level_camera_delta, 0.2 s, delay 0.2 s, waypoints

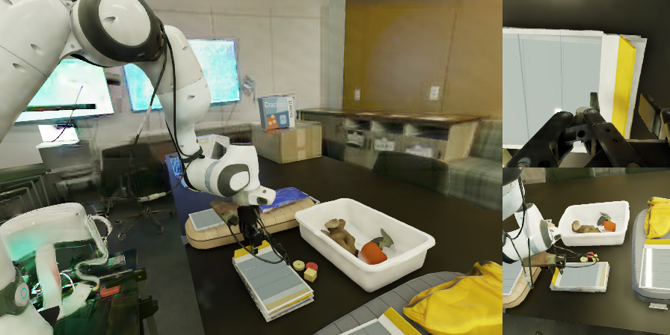R -33 487 696, 1 100 0, -45 1 89, 45. Camera 546, -2 29 96, 100 7 0

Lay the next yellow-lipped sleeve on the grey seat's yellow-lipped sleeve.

R501506504500499501501
